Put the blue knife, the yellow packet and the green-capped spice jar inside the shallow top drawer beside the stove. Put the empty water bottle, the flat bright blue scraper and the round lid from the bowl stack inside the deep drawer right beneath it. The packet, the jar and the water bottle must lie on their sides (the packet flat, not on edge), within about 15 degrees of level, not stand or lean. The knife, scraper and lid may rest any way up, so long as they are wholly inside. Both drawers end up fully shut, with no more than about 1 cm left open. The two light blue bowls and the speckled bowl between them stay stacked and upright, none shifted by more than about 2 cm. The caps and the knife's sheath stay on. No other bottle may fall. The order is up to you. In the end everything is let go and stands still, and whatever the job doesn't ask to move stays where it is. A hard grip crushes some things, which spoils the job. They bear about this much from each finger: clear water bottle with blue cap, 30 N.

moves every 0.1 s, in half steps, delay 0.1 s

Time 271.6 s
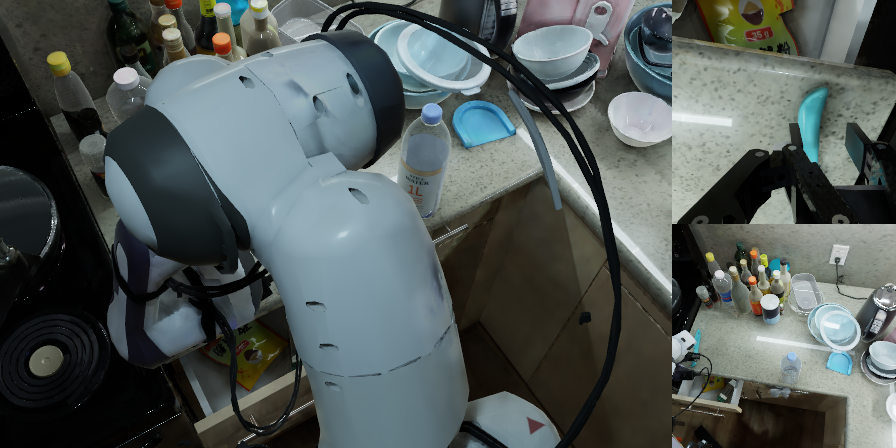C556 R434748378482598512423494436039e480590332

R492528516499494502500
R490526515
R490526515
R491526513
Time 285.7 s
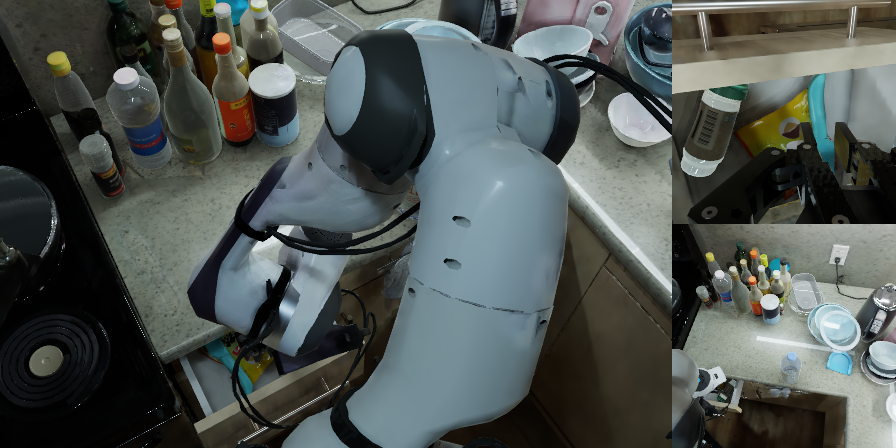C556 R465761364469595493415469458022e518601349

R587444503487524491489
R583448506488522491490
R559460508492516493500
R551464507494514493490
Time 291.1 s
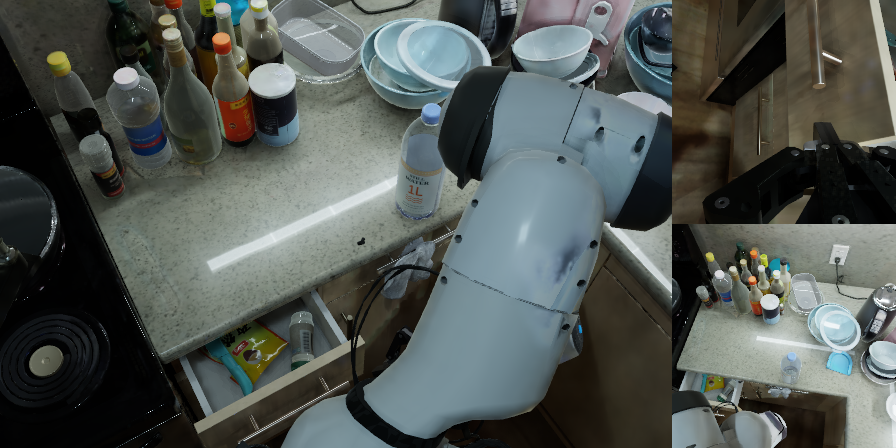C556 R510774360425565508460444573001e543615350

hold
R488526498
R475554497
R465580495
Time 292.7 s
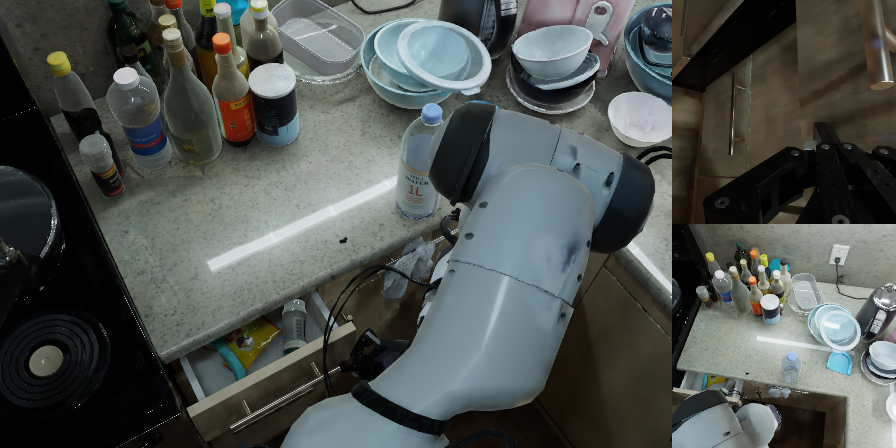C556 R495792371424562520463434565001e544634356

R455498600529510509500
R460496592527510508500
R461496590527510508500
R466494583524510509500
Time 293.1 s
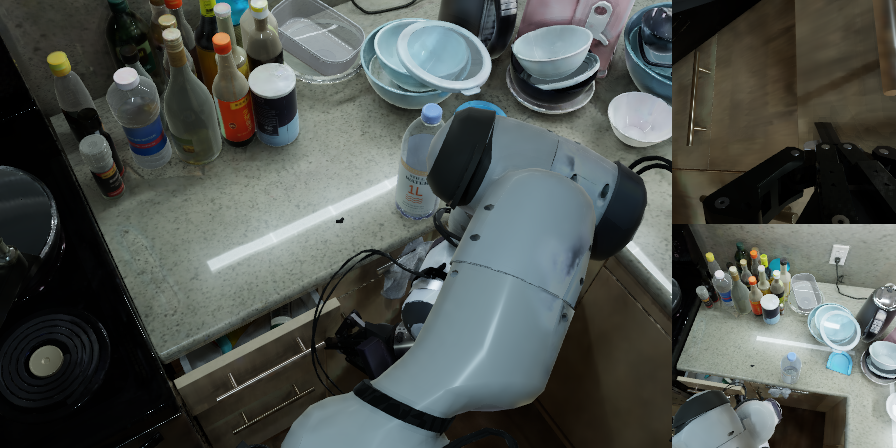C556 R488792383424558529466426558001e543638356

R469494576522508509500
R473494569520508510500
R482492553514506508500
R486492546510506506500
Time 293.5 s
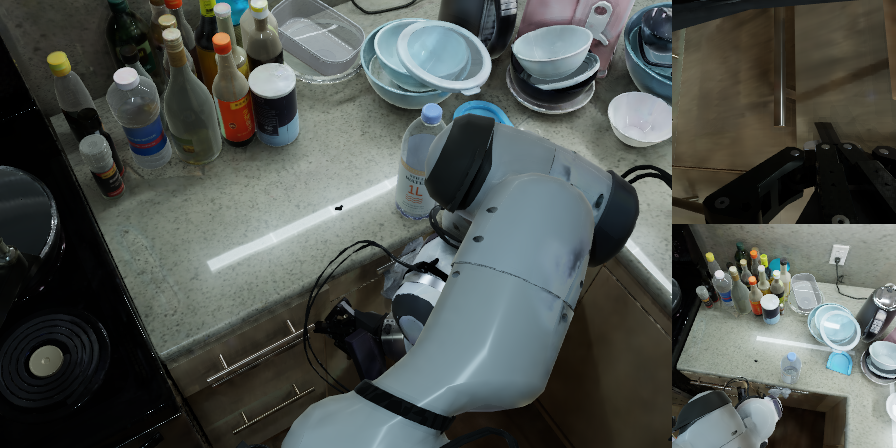C556 R484792391423554535469421553001e543641357

R489492541509504505500
R489492539507504505500
R491492535505504504500
R491492535505504504500
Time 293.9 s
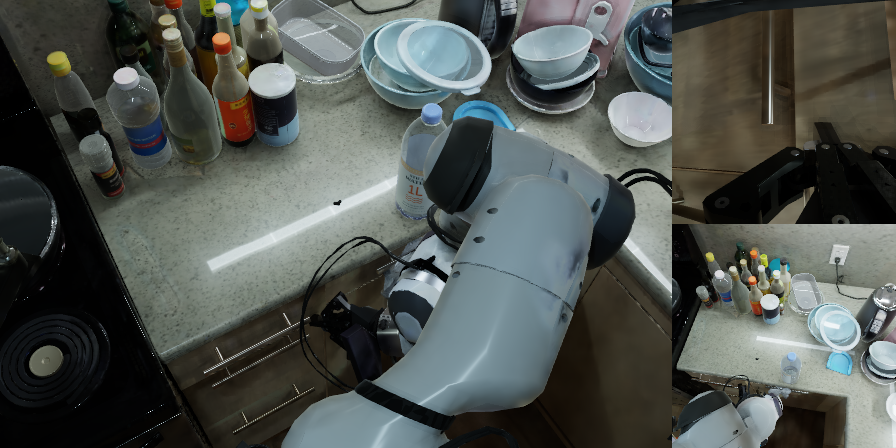C556 R482792394423552537470420551001e543642357

R491492535503504503500
R490494537
R488494536
R490494532
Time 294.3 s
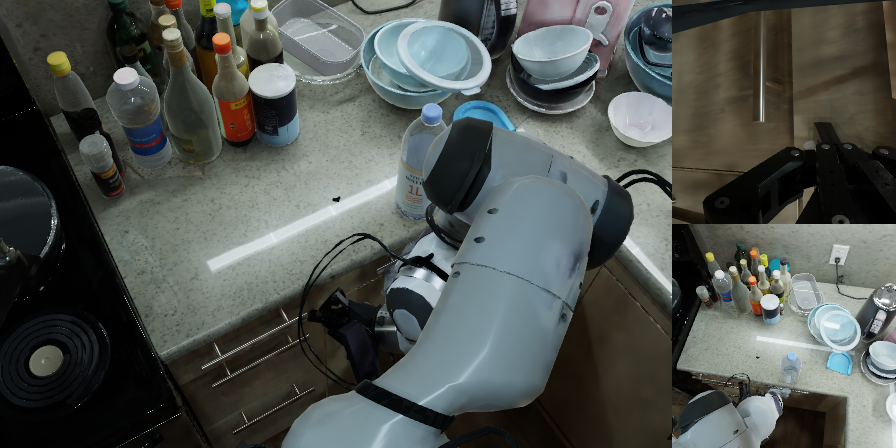C556 R481792396423551538471419551001e543643357

R492496527
R494496521
R495498518
R495498518
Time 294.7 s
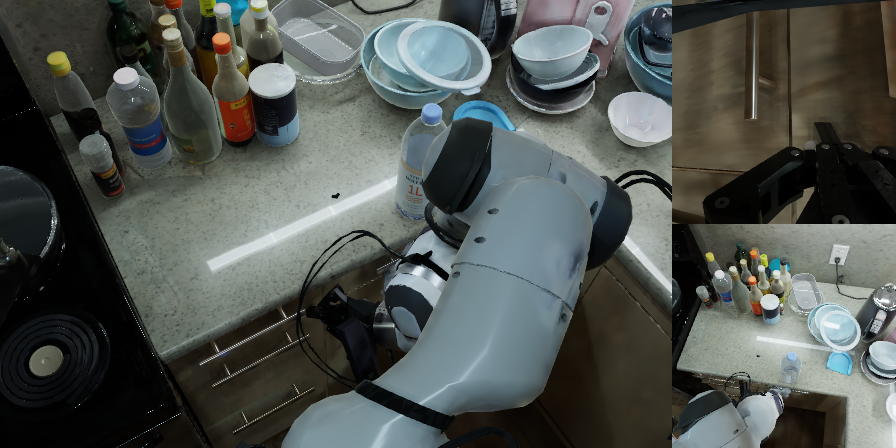C556 R481791398423551539471418550001e543643357

R495498518
R496498516
R497498514
R498498510
R498498510
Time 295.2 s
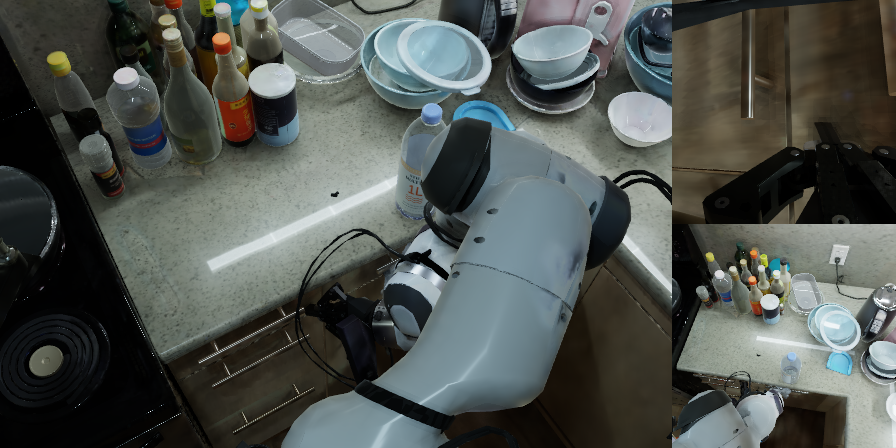C556 R480791399423551539472418550001e542643357

R498498510
R498498510
R498498510
R498498510
R498498510
R498498510
R498498510
R498498510
R518490492
R539482477498500499500
R547496452493500495516
R550510425486500492516
R546522398480498490512
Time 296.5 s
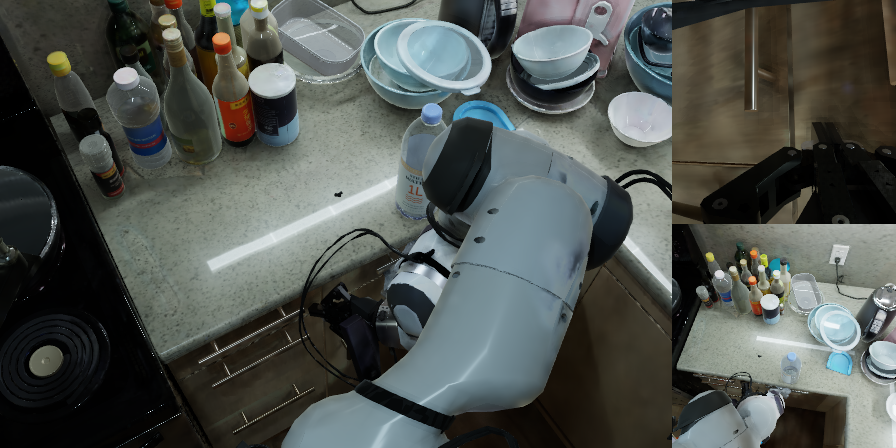C556 R483792398424552539472419552009e543643357

R533518403482498491500
R513530417477498487515
R497546430470500482516
R479544460473498485513
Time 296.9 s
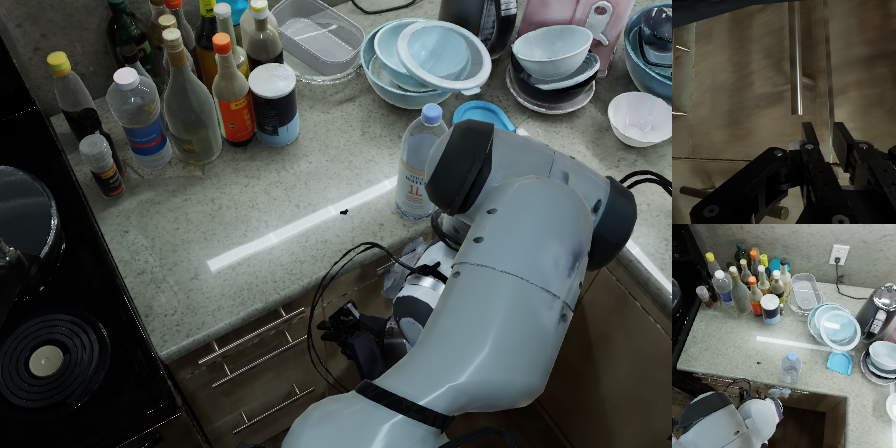C556 R487797389427559535468425558024e543643357

R462538483482496491500
R461530502490496494500
R471526508493498495500
R483524506495500496500
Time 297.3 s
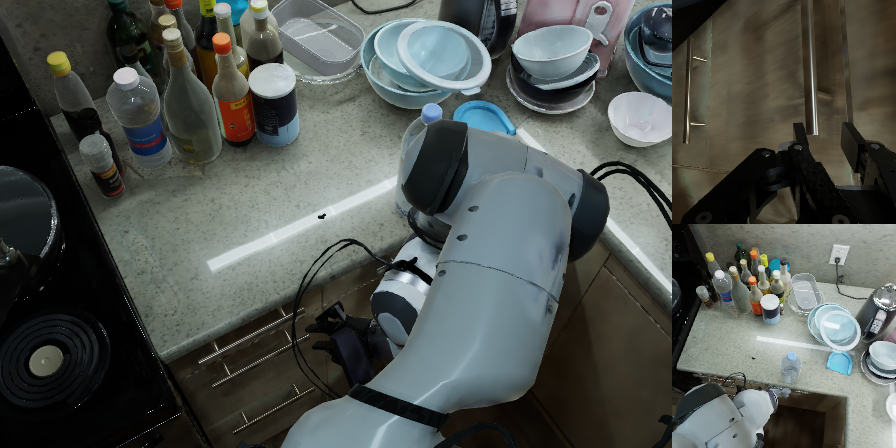C556 R481801389429564530465431564032e537645359

R497520497495500496500
R502522490
R498522489
R495522490
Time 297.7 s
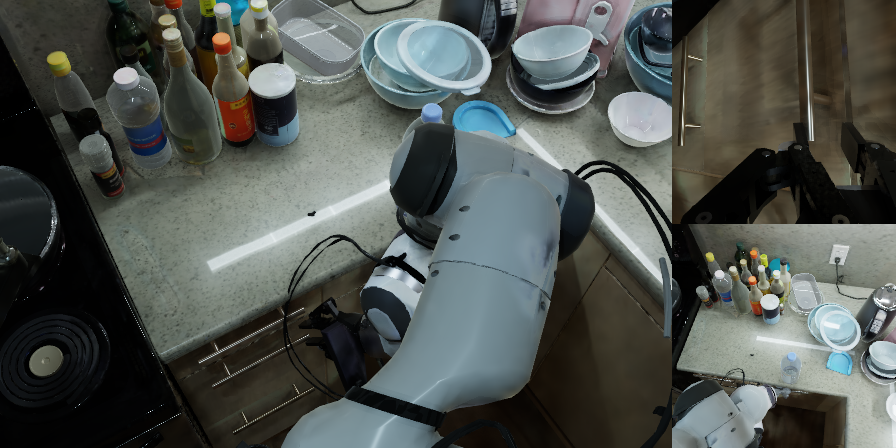C556 R479803392430564530465432564032e535647360

R492524488
R492524488
R492522488
R497518486
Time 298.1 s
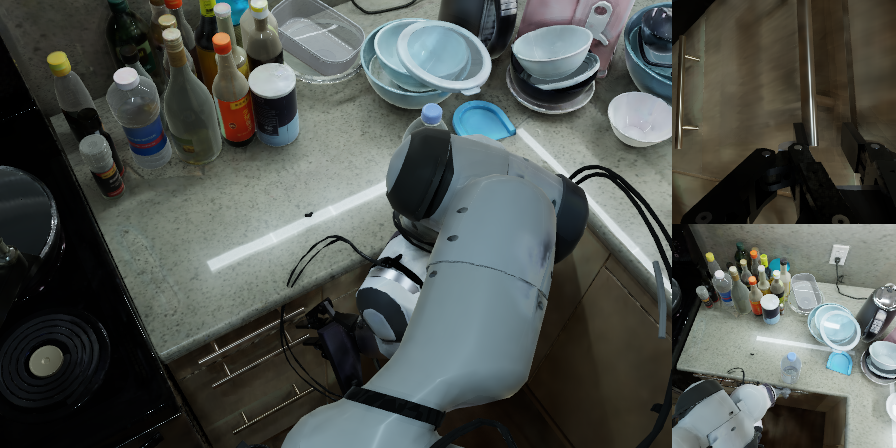C556 R477805393430564530465432564032e534649361

R499514485
R504510484
R506508485
R506508485497498497488
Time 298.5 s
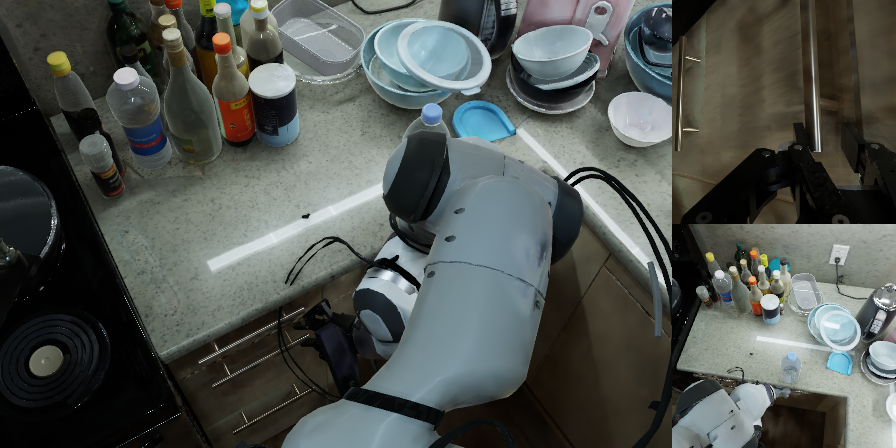C556 R476806393430564530465432565032e533650361

R506508485497498497488
R506508485497498497491
R501502492
R502500494
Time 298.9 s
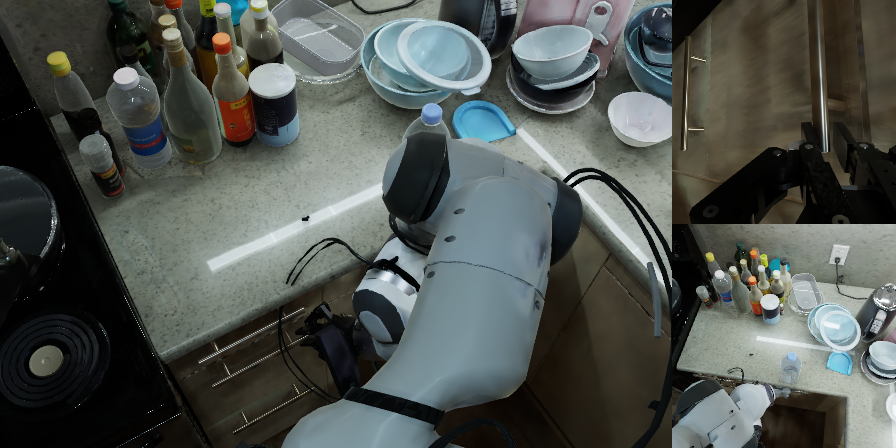C556 R477807391430566529464433565020e533650361

R502500494
R502500494
R502500494
R502500494
R500498496
R500498496
R500498496
R500498496
R501498496
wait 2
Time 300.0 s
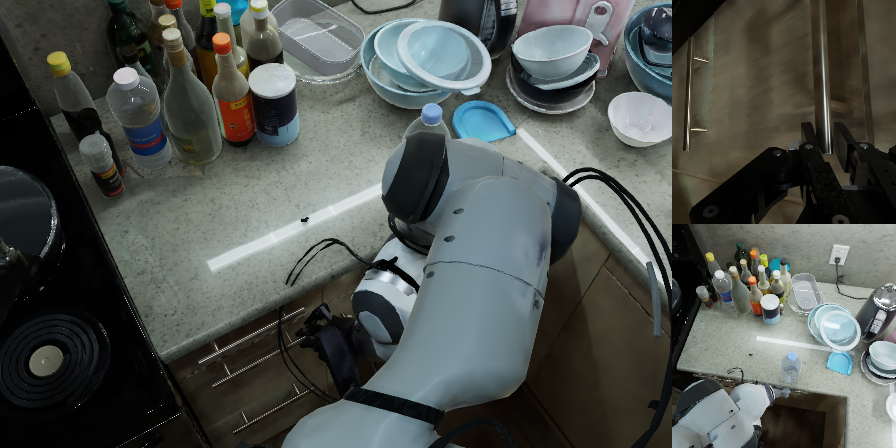C556 R476807391431566529464433565020e533650361

R509498488
R514498475497498501500
R526498454491496501500
R537496433483494500500
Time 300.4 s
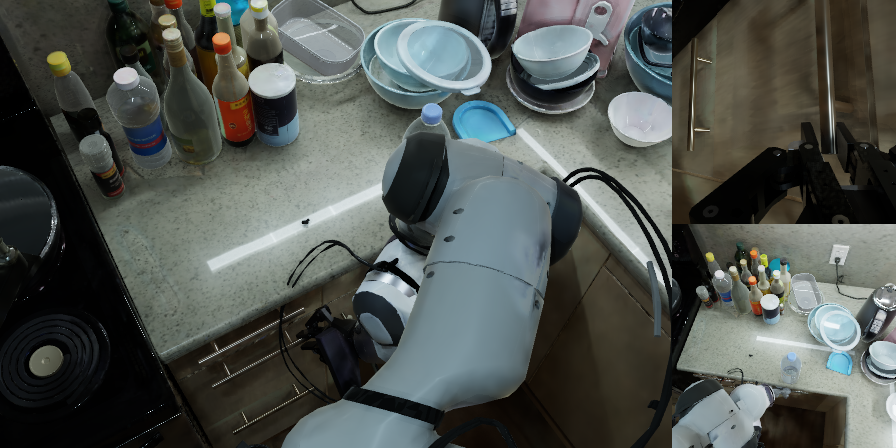C556 R477807390431566528464434566020e533650361

R550496410477492500500
R558496394473492498500
R562498384469492497500
R564498383469492497500
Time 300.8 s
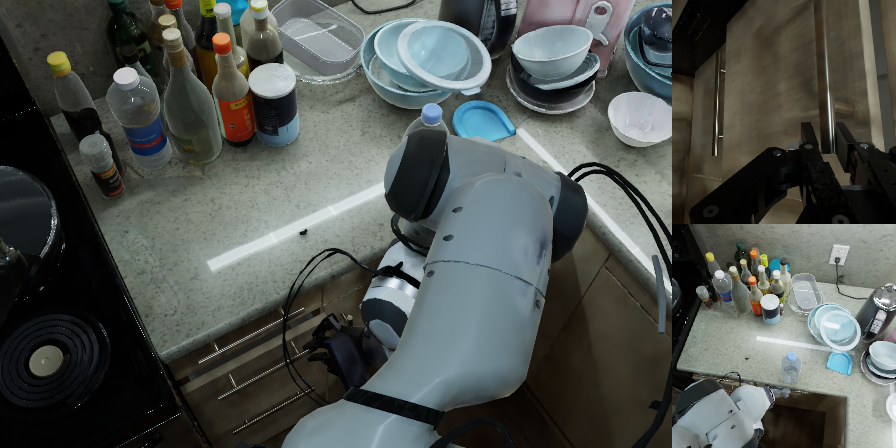C556 R480807384430568522462438569020e534648361

R562498384469492497500
R560500388469492497500
R560500390469494497500
R559500392469494497500
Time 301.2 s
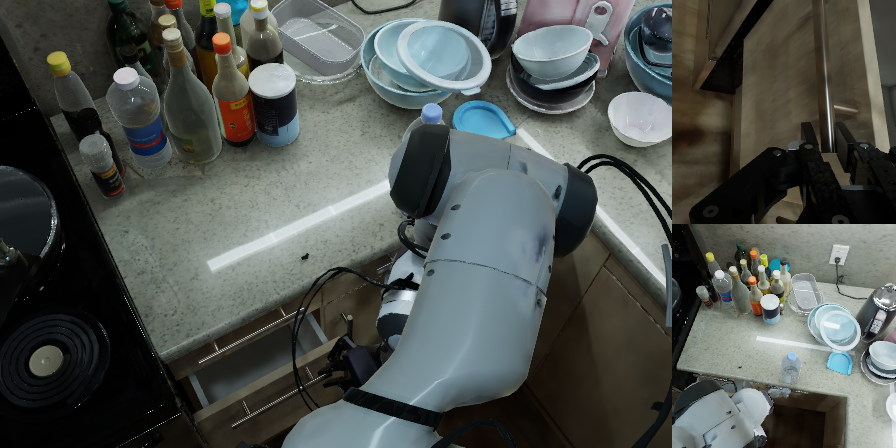C556 R488807369430571509458450576020e535645360

R545502417475496497500
R541502422477496498500
R538502429480496497500
R535502432479494498500
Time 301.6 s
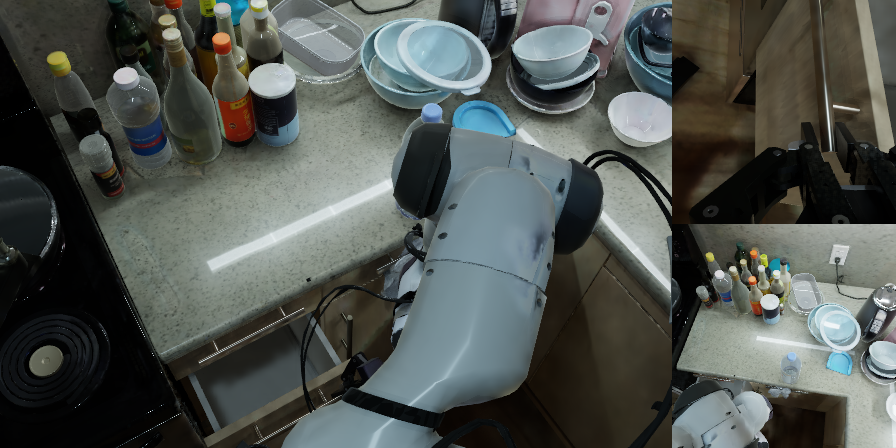C556 R494807358431572500457458580020e535644360

R528502444484496498500
R526502448485496499500
R523502451485496499500
R522502453487496499500
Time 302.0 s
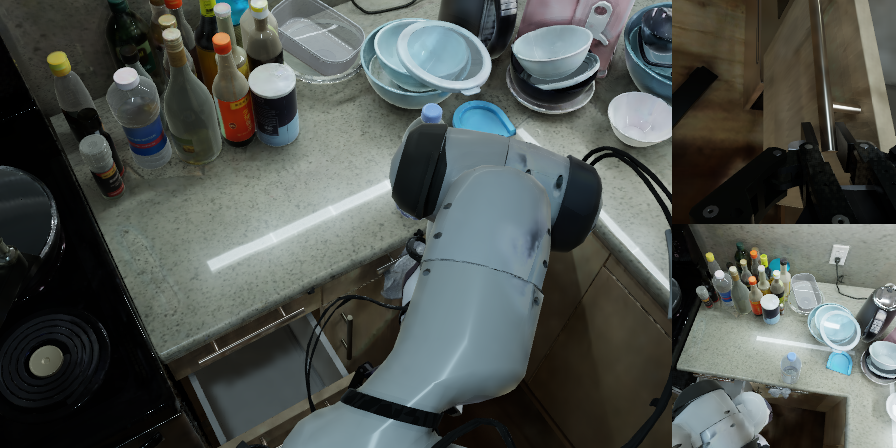C556 R497807353431572495456463582020e535644360

R522502455488496498500
R521502457488496498500
R520502459488496498500
R518502458487496499500
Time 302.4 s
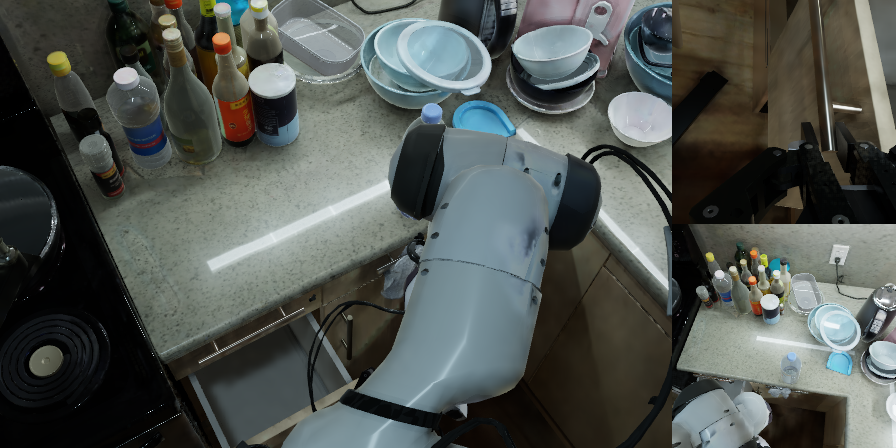C556 R499806350432572492455466583020e535643360

R518502460489496500500
R516502465492498499500
R514502469494498500500
R511502472494498500500
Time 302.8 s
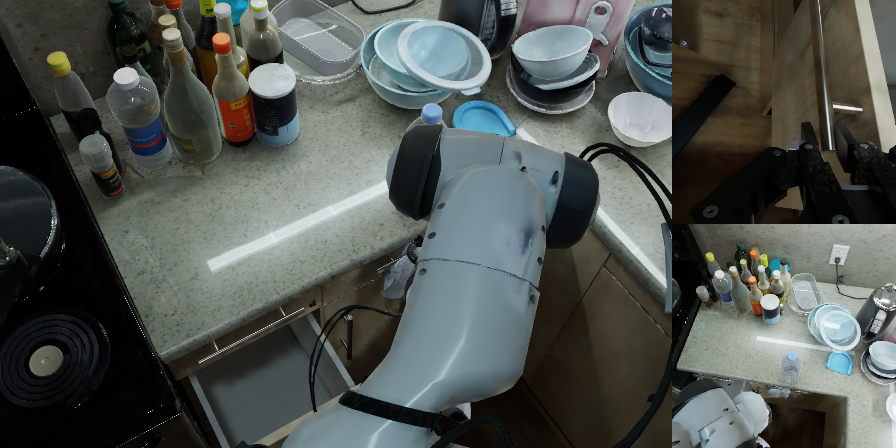C556 R500806348432572490454469583020e534643360

R509502476
R509502478
R509502478
R508502479
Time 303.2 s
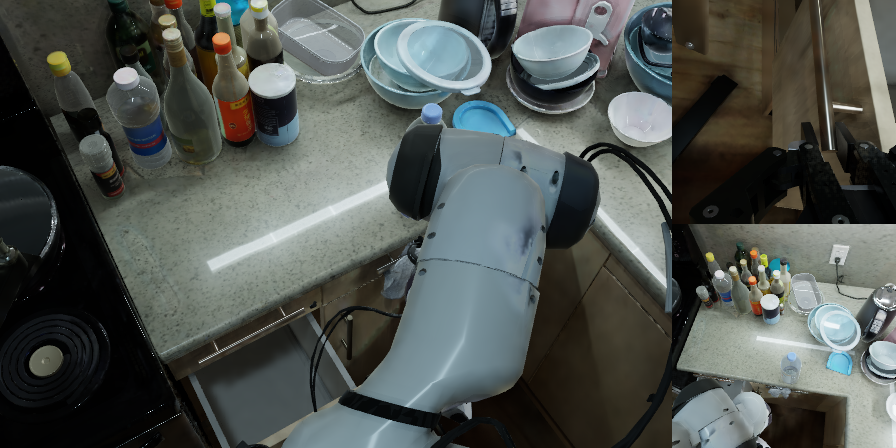C556 R501806347432572489454469583020e534643360

R505502482
R502502488
R498502495
R498502495
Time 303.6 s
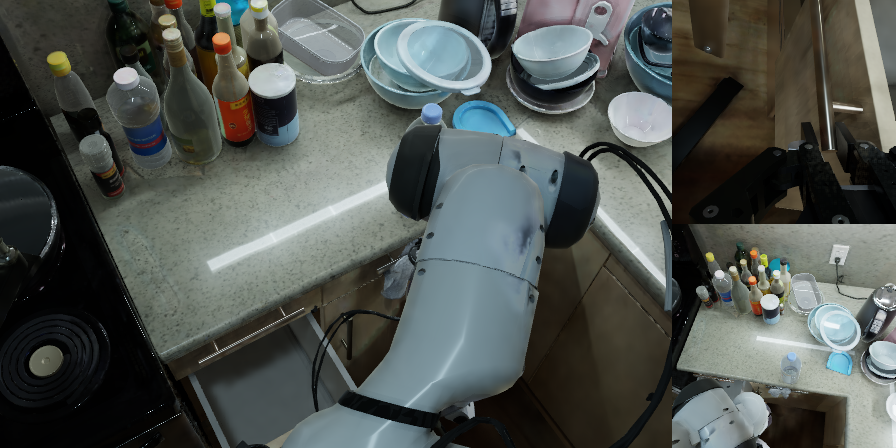C556 R502806345432572488454471584020e534643360

R498502495
R498502495
R498502495
R498502495
R498502495
R498502495
R498502495
R498502495
R498502499499500502509
R497500503499500502509
R499496508499500502512
R500488517502500501505
R506480524
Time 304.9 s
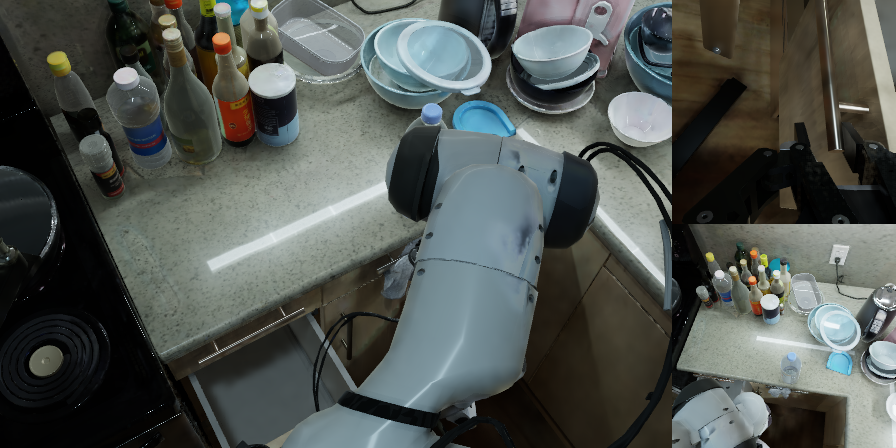C556 R503807344433573486453472584033e534644360

R510470530
R527450536
R540432541
R553404557503516508500
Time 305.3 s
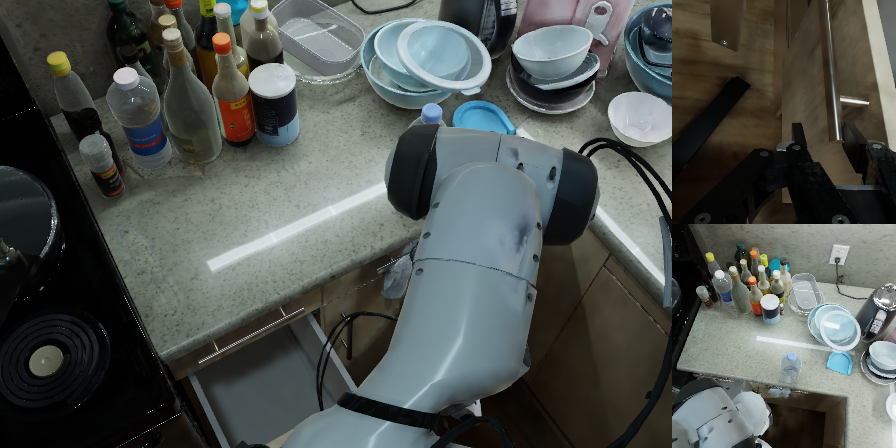C556 R506805345433573485452473583035e534641360

R559382574502530511500
R558368595502544518500
R558362610503552520500
R536392589504540519505
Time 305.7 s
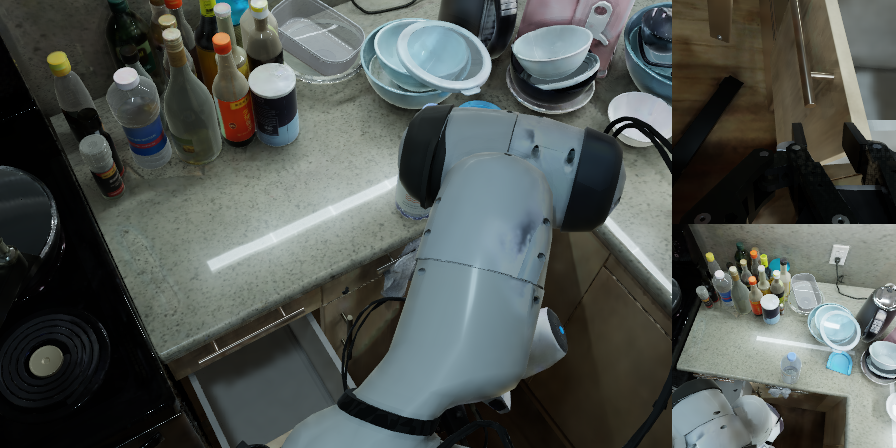C556 R515795350431572489460474588035e536633358

R537398594504542519505
R538400601504546519500
R544398620501552520500
R553396636503556520500
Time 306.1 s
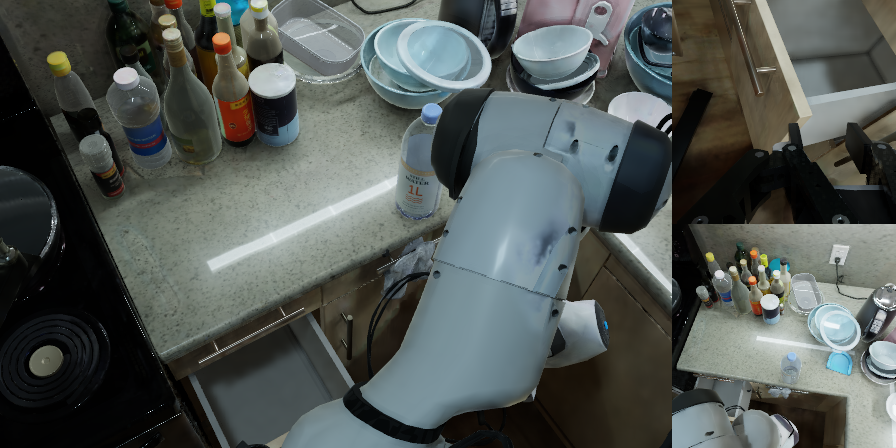C556 R524781362425566505484475595040e543622353

R539418616505542515500
R538430613508540514500
R532440611506538511500
R534444618506540513500
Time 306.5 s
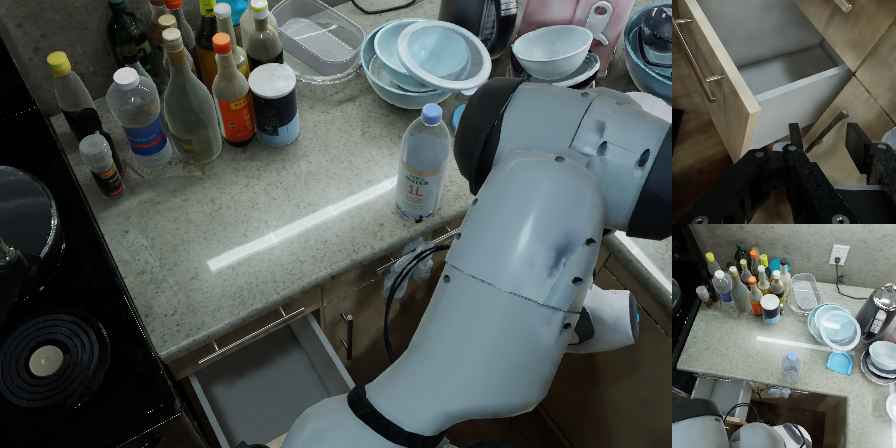C556 R531771373424563518504477597040e547616349

R527452603507532509500
R530450606508532512500
R532448611508536512500
R539444622508540514500
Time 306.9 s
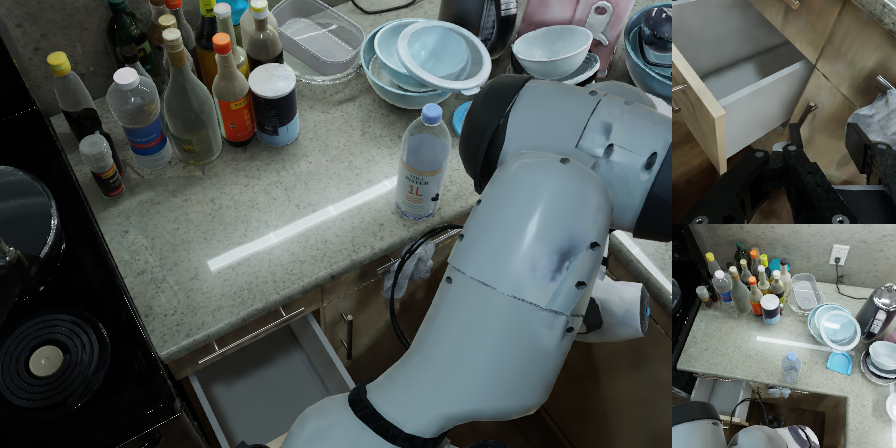C556 R535767383426561528519479596040e548615347

R532450607509532510500
R533448609509532510500
R534444616508536512500
R539440627508540514500
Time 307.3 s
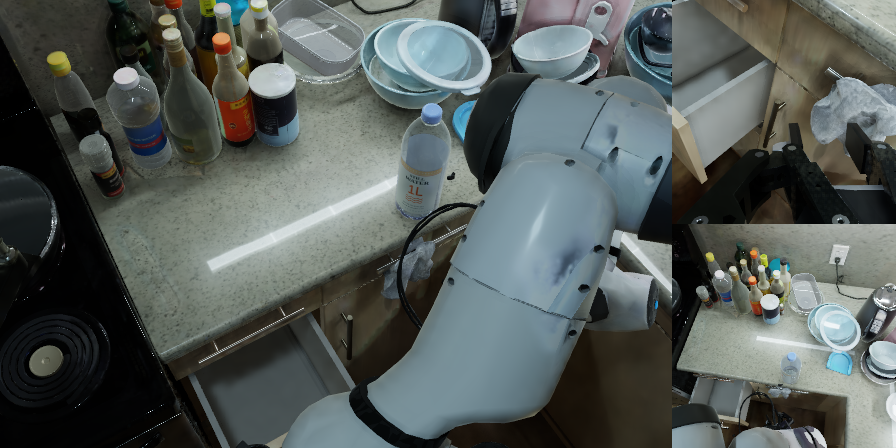C556 R540763393429559537533482593040e548614346

R532446607508532512500
R534446607509532510500
R536446612509536510500
R540444623506540511500
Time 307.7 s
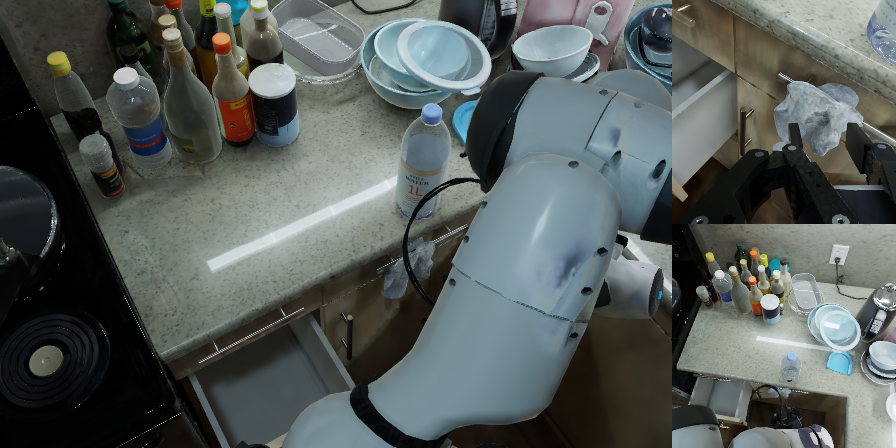C556 R544759403432557546546484587040e548613346

R534450605507532509500
R536452606506532507505
R538452611504536506505
R542452624503540508500
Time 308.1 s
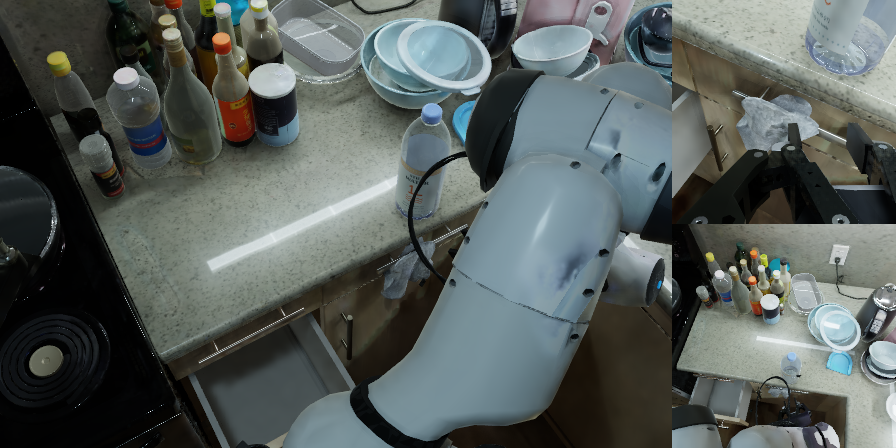C556 R548755414437556554558487580043e548612346

R533456603504532506500
R532456607504532506500
R534458612502536505500
R536456623502540507500
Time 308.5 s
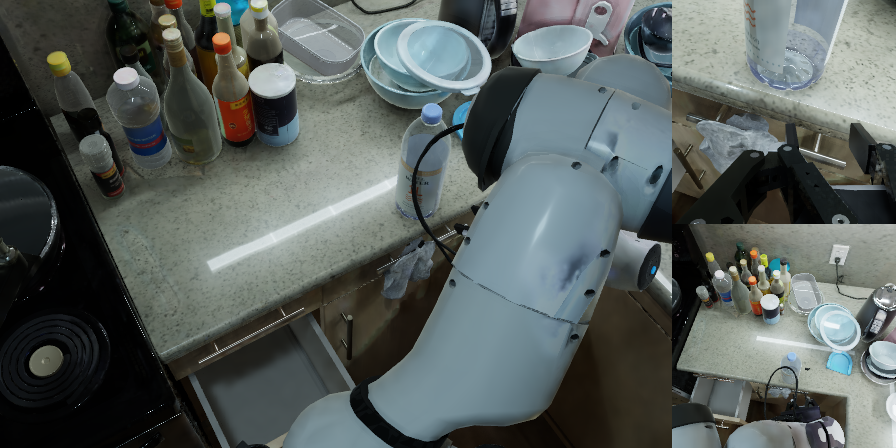C556 R552753423443555561568490573045e548612346

R528460605502532505500
R525464606502532505500
R526466611500534506500
R529468619500536506500
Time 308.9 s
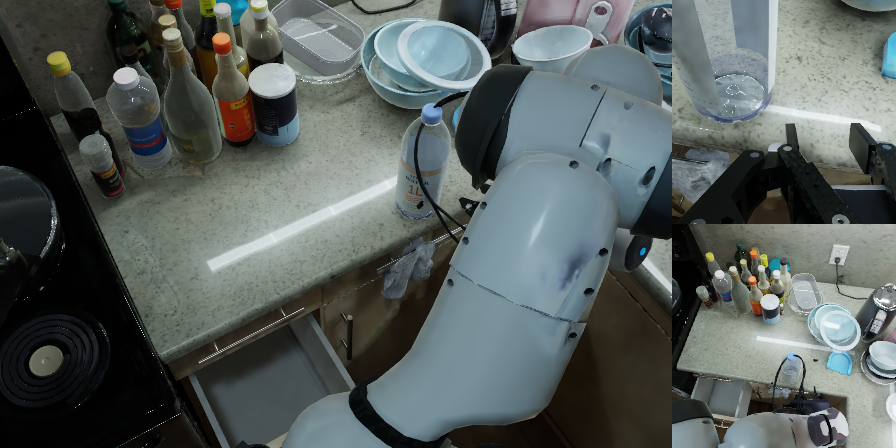C556 R556749436452556568579494561045e546612347

R524472606500530504500
R519478600500528504500
R519484591500526504500
R519488584502524505500
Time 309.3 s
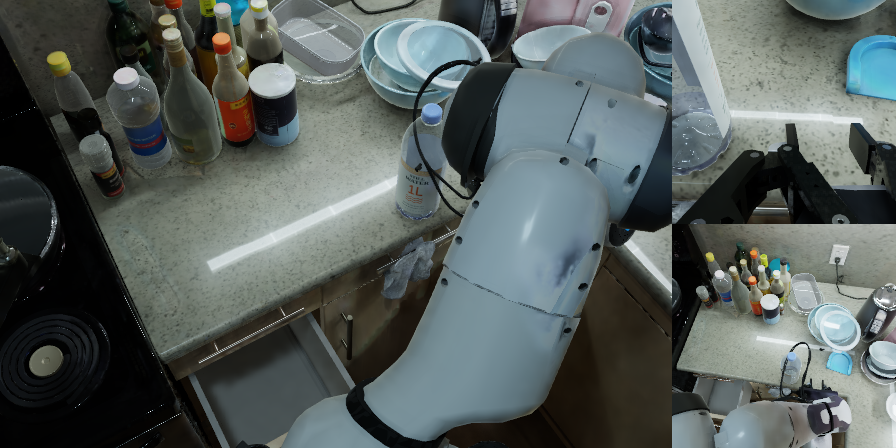C556 R559747445459558571586497552045e543612348

R517488579503522503500
R515488572503520503500
R513488565503518503500
R513486561505516504500
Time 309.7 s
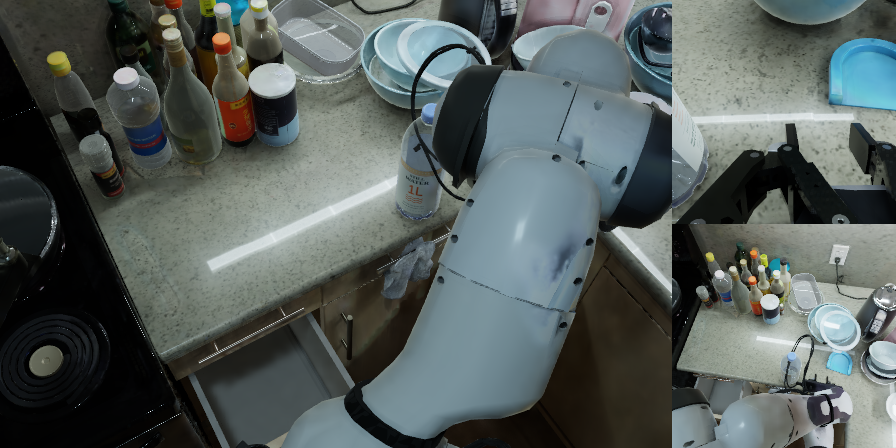C556 R560747453465559572590499544045e542615350

R512486558505516504500
R513486556505516504500
R513484556505516504500
R510484551506514502500
